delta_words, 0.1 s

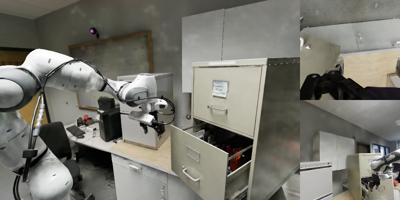R -2 375 735, 6 98 18, -79 -6 61, 88. Camera 764, -1 23 97, 100 5 0

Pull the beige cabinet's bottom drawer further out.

R right 77 up 48 near 24 tipnear 2 cw 11 tipleft 1
